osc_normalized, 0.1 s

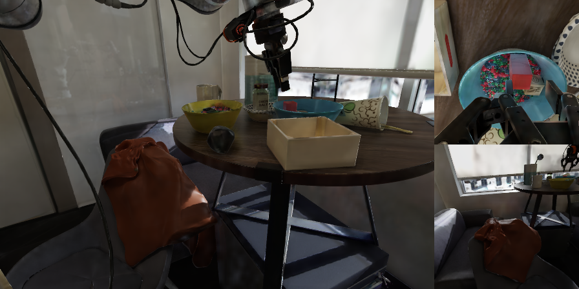R 672 -378 121, 20 -19 -96, 75 67 3, 42. Camera 67 -609 209, 75 56 -36, 58 -81 -5

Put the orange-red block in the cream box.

[0.013, 0.008, -0.003, 0.003, 0.010, -0.043, 0.04]
